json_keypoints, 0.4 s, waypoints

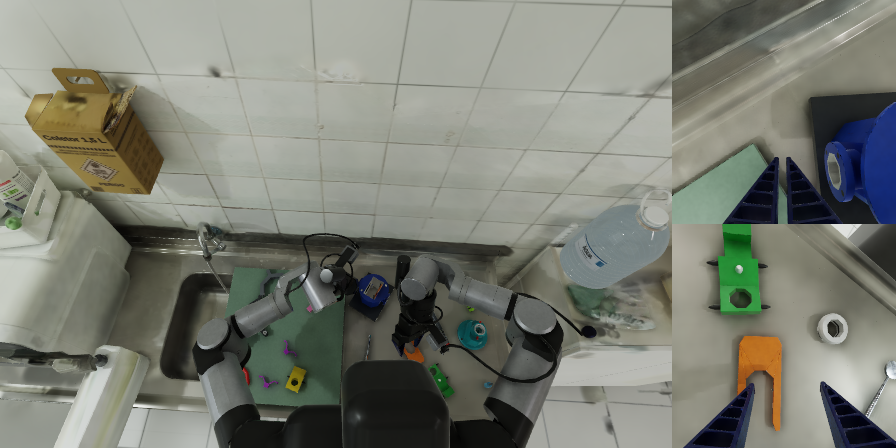R 248 -154 49, -53 -1 -85, -46 84 28, 57. L 475 11 48, 41 -38 -83, -60 -80 7, 9. Camera 58 50 1170, 48 0 -88, -2 -100 -1
{"right": {"points": [311.5, -152.1, 150.7, 265.9, -185.8, 38.2, 230.3, -121.2, 59.5]}, "left": {"points": [426.2, 56.1, 148.1, 466.4, -0.4, 49.1, 483.5, 22.4, 47.2]}}

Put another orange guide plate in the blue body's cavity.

{"right": {"points": [306.7, -144.3, 148.5, 269.9, -204.9, 44.2, 236.0, -135.2, 44.5]}, "left": {"points": [426.2, 55.6, 146.3, 466.4, -0.8, 47.3, 483.3, 21.9, 45.3]}}
